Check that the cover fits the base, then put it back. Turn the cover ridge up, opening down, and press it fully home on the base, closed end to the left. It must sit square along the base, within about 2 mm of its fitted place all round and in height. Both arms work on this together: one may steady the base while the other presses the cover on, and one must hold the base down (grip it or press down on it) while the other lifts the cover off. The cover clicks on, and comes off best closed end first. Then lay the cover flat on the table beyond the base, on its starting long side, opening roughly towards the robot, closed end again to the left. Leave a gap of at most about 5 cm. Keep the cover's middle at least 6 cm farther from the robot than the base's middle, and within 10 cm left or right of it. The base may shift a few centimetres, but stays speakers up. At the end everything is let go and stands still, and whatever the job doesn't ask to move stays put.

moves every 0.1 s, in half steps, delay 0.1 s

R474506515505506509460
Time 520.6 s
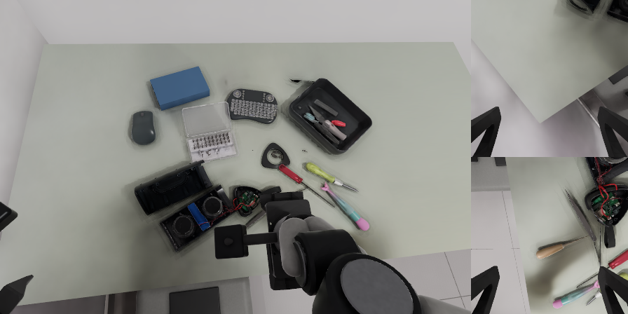C568 R528614255504600500493500600090e586527208 L436589249496595532581522445089e413485179

R451512527510514517460
R445516530512516517460
R445520522508518517474
R441516528510520521490e485548529
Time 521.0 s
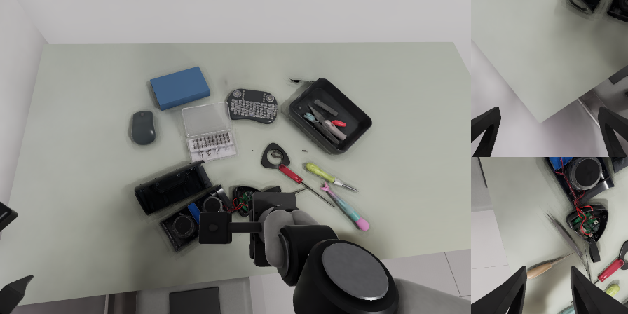C568 R519616261494600507501493600036e585533212 L436589249496595532581522445090e413485179

R453512523510516517500e488530521
R457510526509518515500
R448508535512524519500
R444512534512530523500
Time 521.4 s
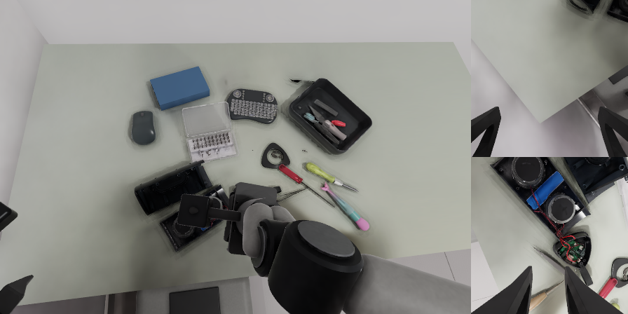C568 R509617267482597517515486598029e582542216 L436589249496595532581522445090e413485179

R449518523508530523500
R456516522506530523500e482568502
R459512524506530523500e480560500
R473510531506532519500
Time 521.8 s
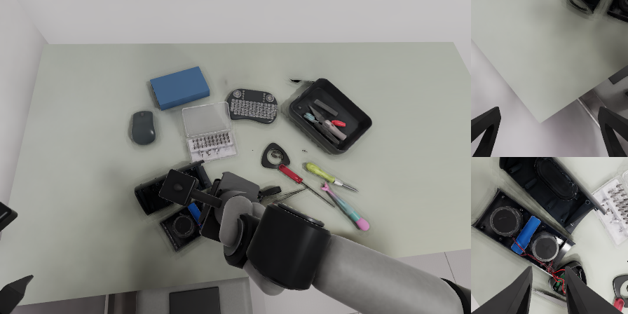C568 R499619273471592528538484591029e579559217 L436589249496595532581522445090e413485179

R477510532506534519500
R482520520502534518500
R490524519500536516500
R496524518499536514500
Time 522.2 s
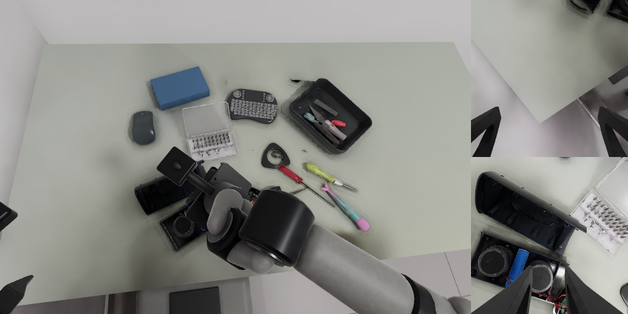C568 R494620281467585542563487577029e571576213 L436589249496595532581522445089e413485179

R498526516499536514500
R501528510497534514500
R500528500497530512500
R502522500497524510500
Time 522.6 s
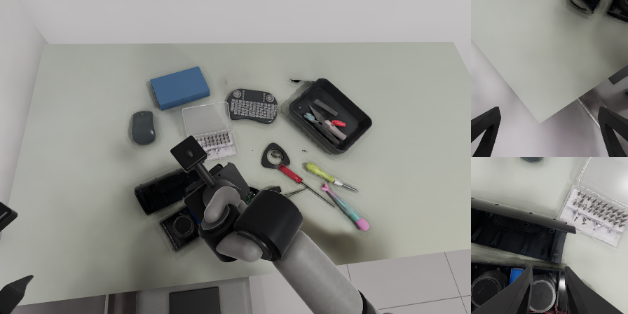C568 R494625284470583547578494562029e561592206 L436589249496595532581522445090e413485179

R508516503499520506500
R512514503500516502500
R512510503500514502500
R512510501498512502500
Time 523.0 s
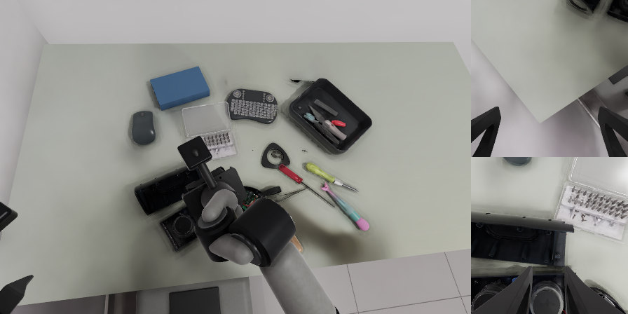C568 R494628285471581550586499551029e551601199 L436589249496595532581522445089e413485179

R514510503498512500500e460524478
R512512503498514500500e456524475
R502508496498508504500
R504504496
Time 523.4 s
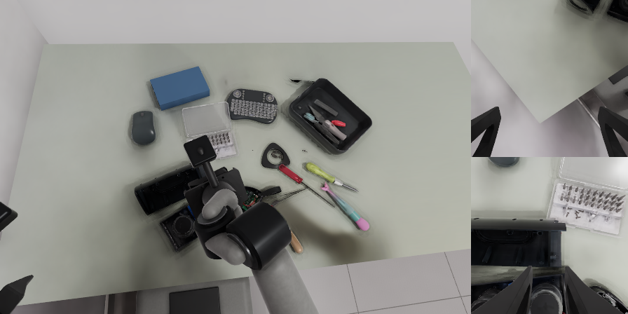C568 R495629286474581552589500545029e546604196 L436589249496595532581522445090e413485179

R510502499
R510502499
R510502499
R508502499
R506502499
R506500499
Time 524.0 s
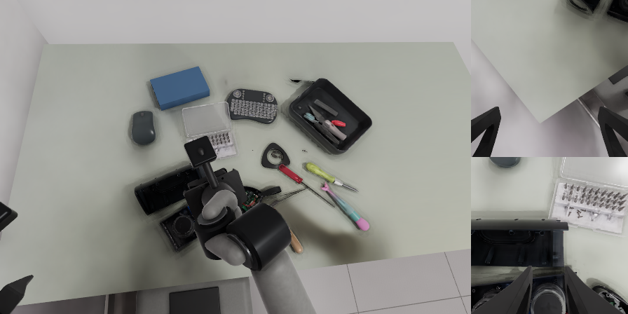C568 R495629286473581552590501545029e545604196 L436589249496595532581522445090e413485179

R504500500
hold
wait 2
R497526510
R492544517
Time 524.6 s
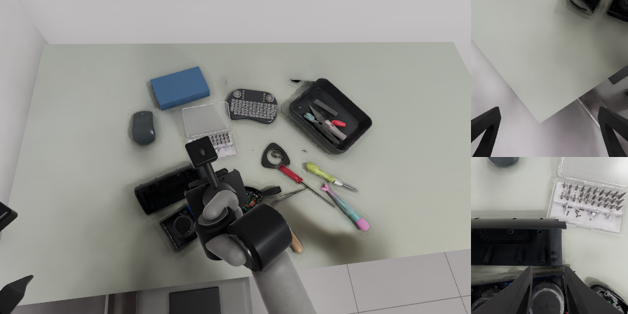C568 R496629286474581552590500544029e545604196 L436589249496595532581522445089e413485179

R490550517
R482534514e478506502
R484524516e472508499
R479520512
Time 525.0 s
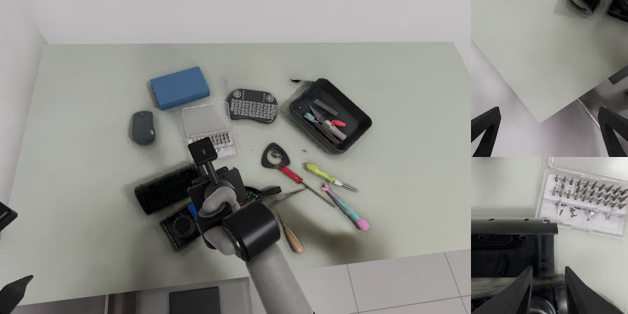C568 R497638290477582553590497543029e545604196 L436589249496595532581522445089e413485179

R481520506498500504500
R483516506
R483506504
R485504505
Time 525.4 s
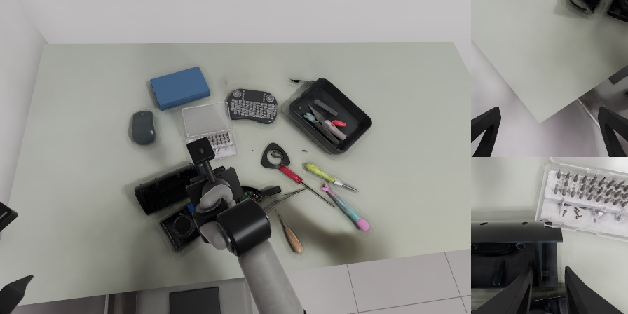C568 R496642291477583552591499542029e542605196 L436589249496595532581522445089e413485179

R485504507e482504498
R485506507e480504498
R481506504499496506500
R484512500
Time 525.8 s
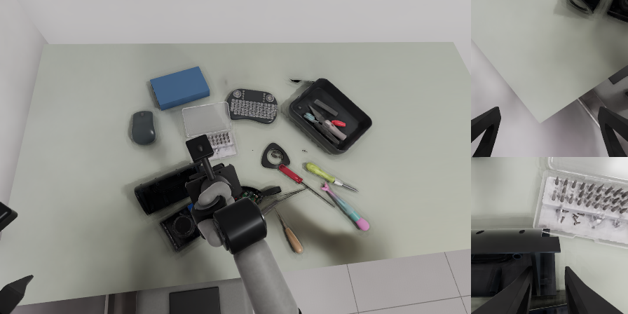C568 R495642293477582553590498543029e540605197 L436589249496595532581522445089e413485179

R488508503
R488502501500498502488
R488500501500498502489
R488498499500498502494
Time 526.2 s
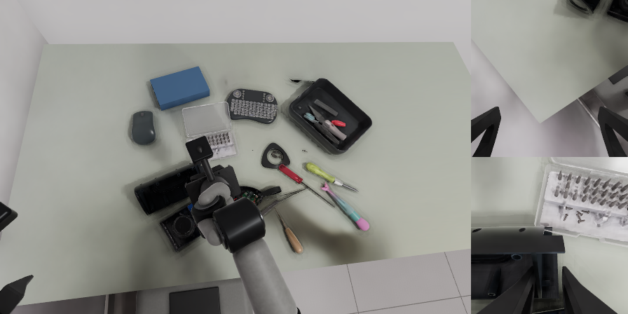C568 R495644293477582552590498543021e540605197 L436589249496595532581522445089e413485179

R490498499
R488498501
R490498501
R494500499500498502483
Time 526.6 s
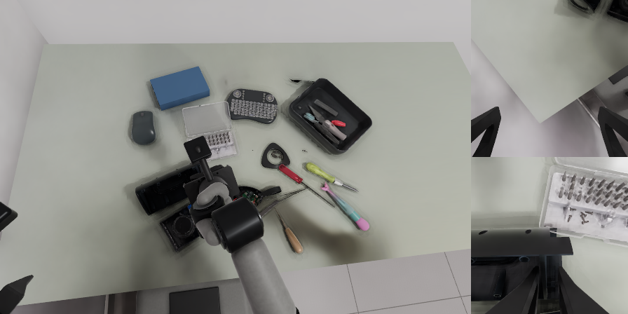C568 R494644293476582552590499543017e540605197 L436589249496595532581522445089e413485179

R498500500500500502483
R500500500500500502494
hold
hold
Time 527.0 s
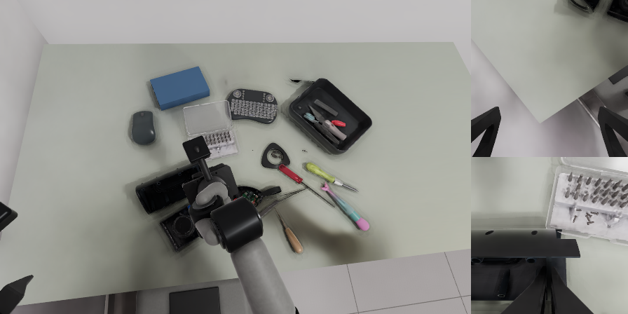C568 R493644293476582551590499544004e539605197 L436589249496595532581522445089e414485180

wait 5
R500474500 L527496513
R500448500 L554490524
R502440502 L561490528
R505436507514500505496 L556496526494502495500
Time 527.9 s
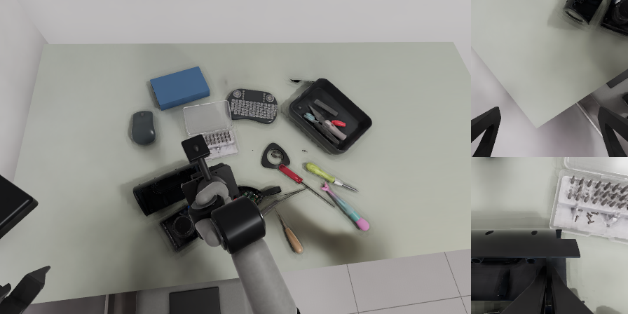C568 R493639292474583550590501544004e540605197 L443587252497594533581522446089e415484183

R510440499519498510496 L555496530489502489500
R513460495515498508496 L546496525491504489500
R515478491519496512496 L535502516486506484500
R513474491528496519496 L527506513478506478500e505508525
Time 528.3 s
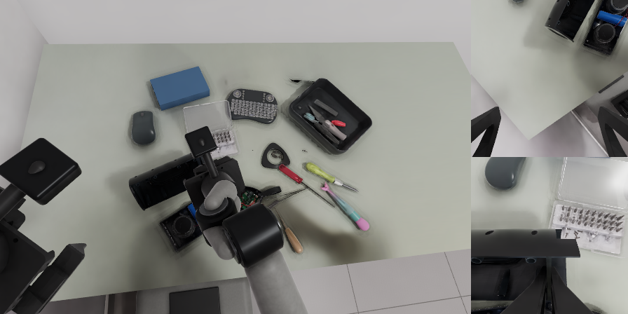C568 R494628293468574560589501546004e543605194 L453586257504596528581513443089e419485190

R520472486532496519496 L529500527481506474500e503512528
R518478482528494519496 L530500525480508476500
R516474484530492519496 L530502521478508476500
R517472488530494519496 L528504521478508476500
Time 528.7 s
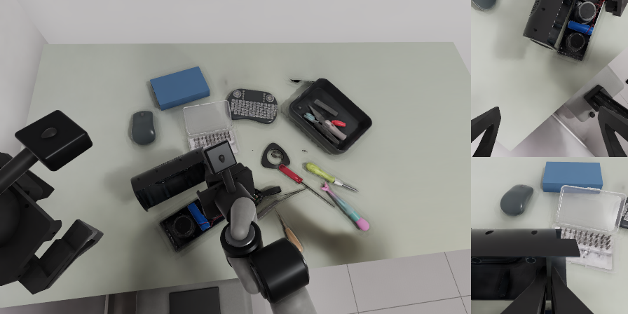C568 R497621292457553573587503549004e550606181 L459585262522596514579491439089e419487195

R514474485530494521496 L530504521479508474500
R516472486530494521496 L530504519479508474500
R514472485530494521496e517490452 L530504519479508474500
R516472486530494521496e516490461 L530502521479508474500
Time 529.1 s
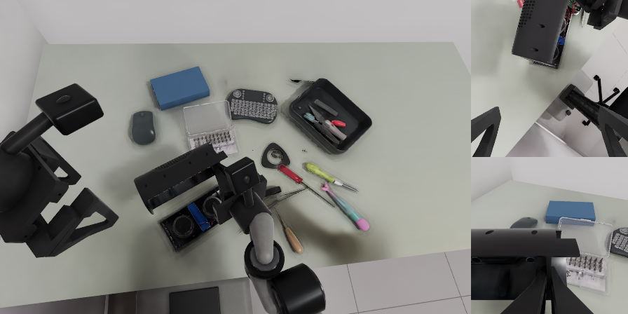C568 R501613290447524581584505554004e553605168 L465584267542590498570465438089e419492204

R515478488530494519496 L530502521478506476500
R519478488530496519496 L530504521478506476500
R515478488530494521496 L532504519479508474500
R519472490530496521496 L532504519477508473500
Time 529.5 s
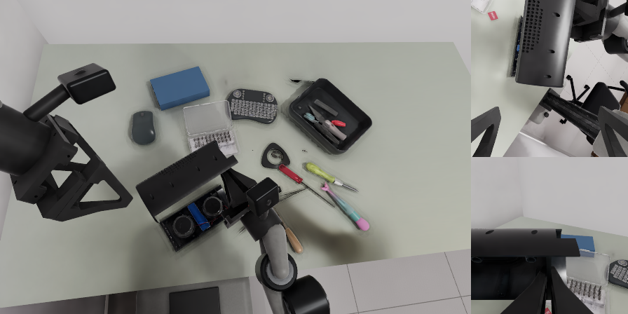C568 R503608288441500581581503559004e554605163 L470583272556582485561447441089e421497211

R519470492530496521496e494502501 L530504519477508473500
R519466494532496523496e493504509 L534502520479508474500
R513478495524496517496 L531512507486506482500
R506484499515498510496 L528518497493504493500
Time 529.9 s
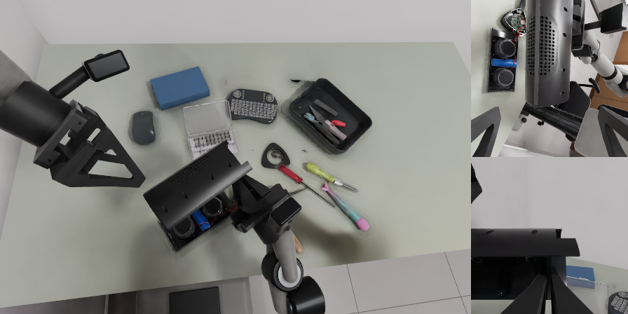C568 R507602285441475576579502562004e552605163 L475583276568568472547430447089e424505219

R504488500509498507496 L525518493496502498500
R502486500507498507496 L523512494496502496500
R502492500505498507496 L519510496
R500494500505500507496 L517510496
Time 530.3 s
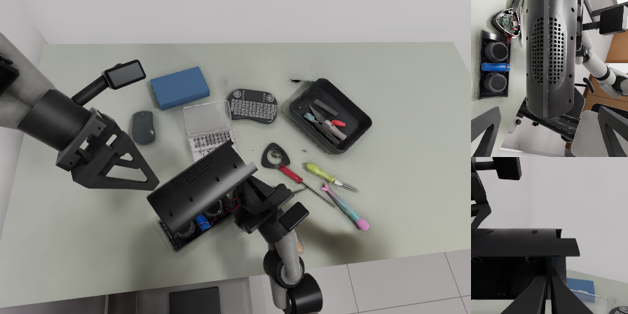C568 R508600285441467573578501563004e551606164 L479586275569565469545427448089e425507221

R500494500506500505496 L514506497
R498494500506498505496 L514506499498500498500
R500494500504498504496 L514508499
R500494500504500504496 L514508497
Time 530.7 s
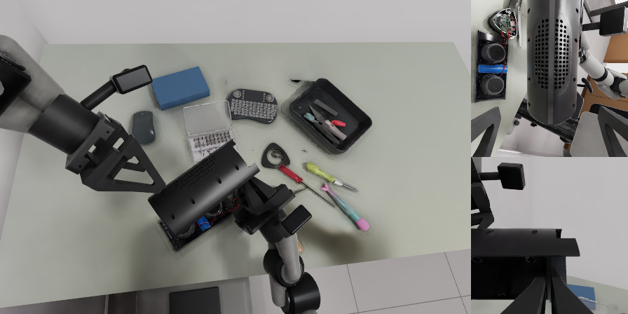C568 R509599285441463572577500563004e550606165 L481587274570564468544426449089e426508222

R498494500 L508504499
L504502500
hold
hold
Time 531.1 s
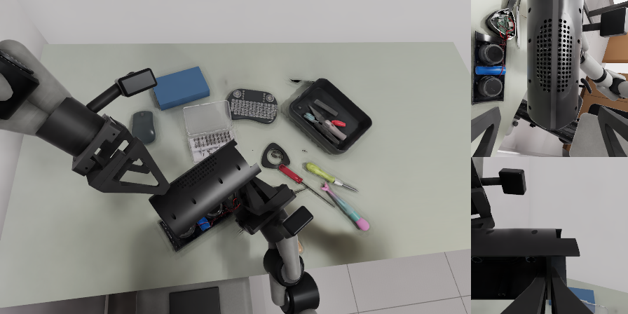C568 R509598285442461571578500563004e550606165 L482588274570564468544426449089e426509222

L504500500
hold
hold
hold
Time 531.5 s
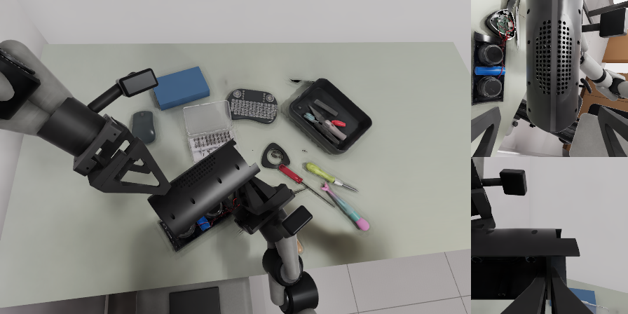C568 R509598285442461571577500563004e550607165 L482588274570563468544426449089e426509223

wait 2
L522516486500500498500
L537530476
L537530472500502496500
L526528481
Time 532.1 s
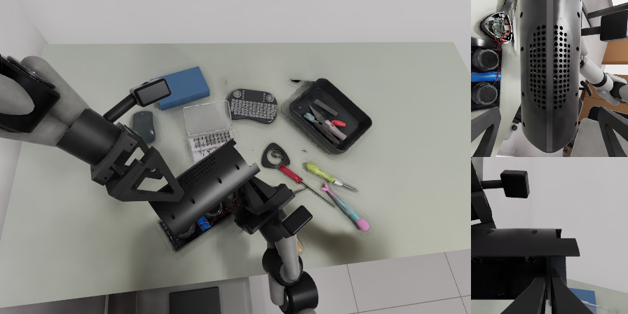C568 R509598285442461571577500563004e550607165 L487591272571563468543426449089e426511223

L522524486
L520524486
L518520486
L515516490
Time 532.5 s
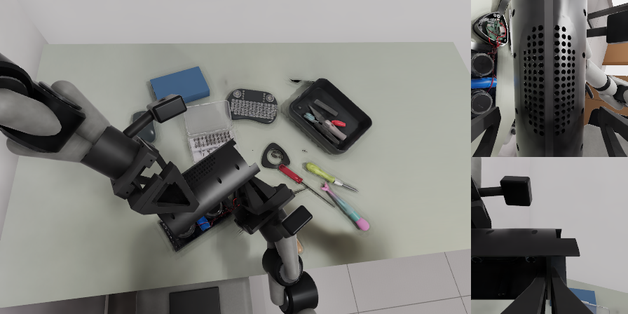C568 R509598285442461571577500563004e550607165 L491595270572563469542426448089e426513224

L507510493
L505508494
L507510495
L509512493
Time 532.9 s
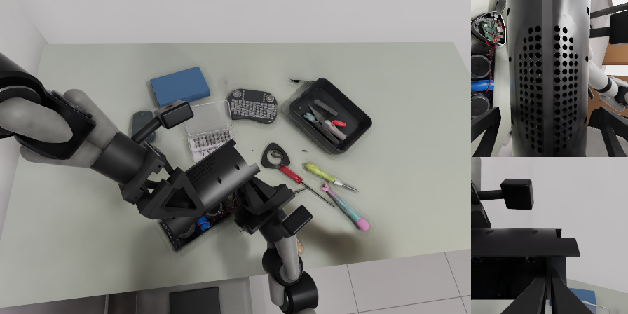C568 R509598285442461571577500563004e550607165 L493596269571563469542426448089e426514224

L511512491
L509510491
L505508494
L500504496498502500460
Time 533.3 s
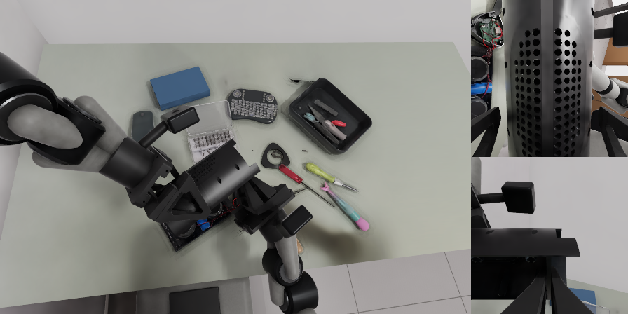C568 R509598285442461571577500563004e550607165 L495598268572562469542426448089e426515225

L500504498500502500460
L500502496500502500460
L500502496500500500460
L498502498500500500460
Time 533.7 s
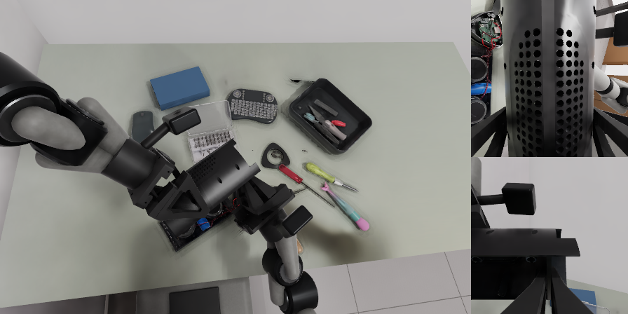C568 R509598285442460571577500563004e550607165 L495598268571562468542426448073e427515225

L498502498500500500460
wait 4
R500500500500500500526
R502500500500500500526
R500500500500500500521
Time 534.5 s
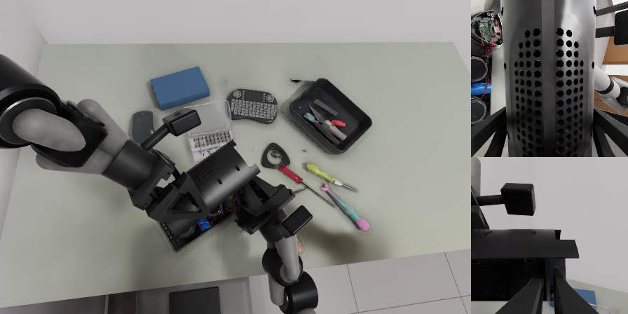C568 R509598285442460571577500563017e550607165 L495599267571562468542425448073e427515225

L499496506
L499496506
L500496504
L502498504
R520512480
R538524460
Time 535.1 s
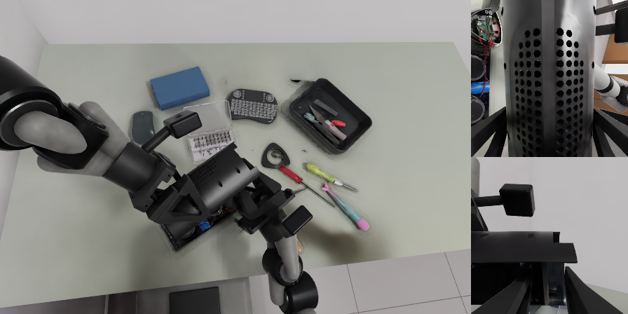C568 R509598284442460571577501563029e550606164 L496599267571562468542425448073e427515225

R534526463
R537518496
R554508526498496498500
R565506537
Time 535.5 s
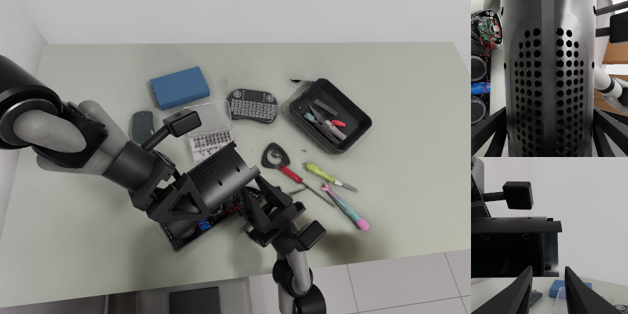C568 R517602281442460571577502563029e552605161 L496599267571562468542425448073e427515225

R537512528491488487470 L498510500506502505490
R514522518482480478470 L496522498513502511490
R507524511479476474484 L494528495519504514490
R499520506480476476500 L497526492517504512490
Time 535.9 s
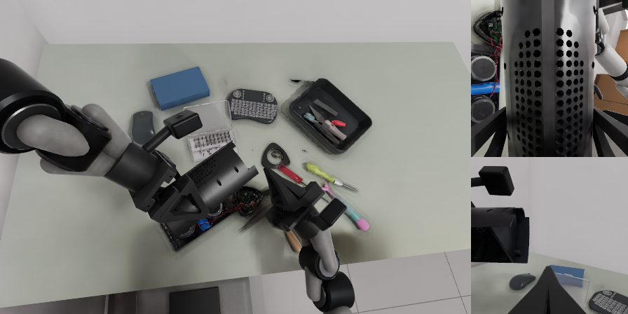C568 R524606286433472569572501569000e560602166 L495602267568568471545431444073e426515225

R494520501480476476500 L492524501519502512490
R496520502481476474500 L490526501519502512490
R496520502481474474500 L492526495517502512490
R498518504480474476500 L494526495517502512490
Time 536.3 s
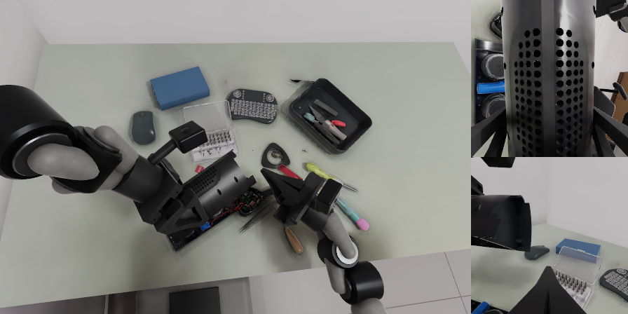C568 R523611287420494560560501580000e570596170 L494607267561576479550442435073e426514224

R498518504478476476500 L492526497519504514490
R500520504479476474500 L492526499519504514490
R502520504481476474500 L494524497519504512490
R500520504480476476500 L496526498519504512490
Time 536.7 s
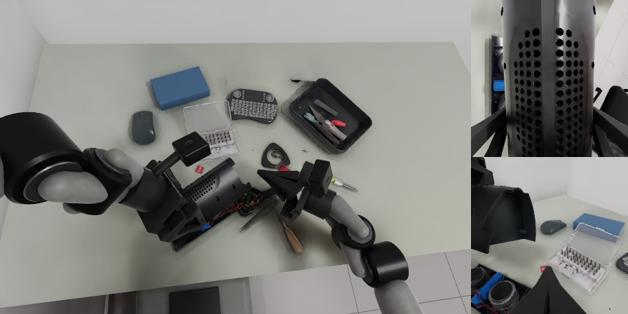C568 R522615288412516545546504589000e578589178 L493613267554583488554455429073e426514224

R500528502478476476500 L497526494517504512490
R500528502479476474500 L496526496519504514490
R502522504479476472500 L499526494519506514490
R503520506481476474500 L501528494517506512490
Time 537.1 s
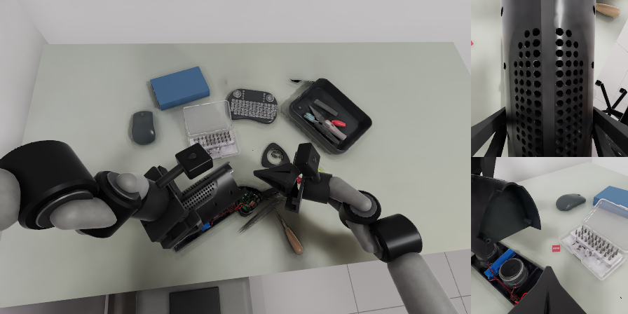C568 R520620288410536526532512594000e583582188 L491618266546589498556469423073e426514224

R505520507481478474500 L500528496517504512490
R505522507479478474500 L499528494517504512490
R501518506480476476500 L501530488517506512490
R503514510480478476500 L501530490517506512490
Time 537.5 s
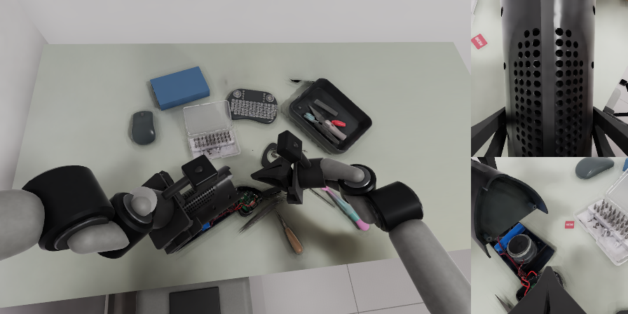C568 R520626288416554504519522596000e583575200 L490623267538592509557485419073e428515225

R499514510480478476500 L501534492517504512490
R499514510480478476500 L501538492517504512490
R499514510480478478500 L503542488509504507490
R497512508482480480500 L505540490
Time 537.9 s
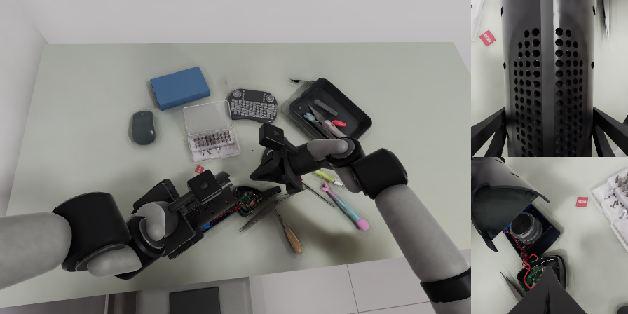C568 R520631288427567483509534594000e579571212 L489630266530593519556499417073e430519227

R495506508489486487500 L504526496
R492508503493492491500e485478529 L500518500
R492514497495496493500e490478523 L502514498
R492514497496496496500 L502514498e512506503
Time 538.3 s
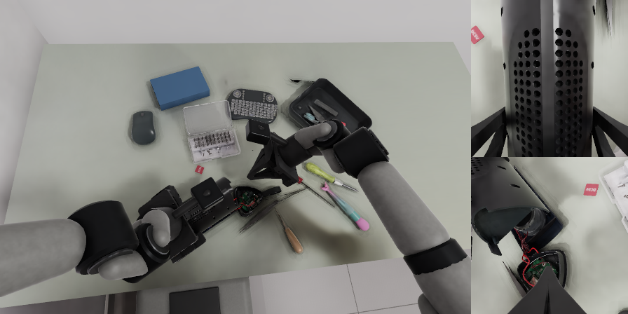C568 R519634289436571470504541591000e574568219 L490634265530593519556499417073e431522228

R494508503498498498500 L500514498e512504503
R494510499498496498500 L502510496
R494510495496496496500 L504508498
R495510493496496496500e493484513 L504508498
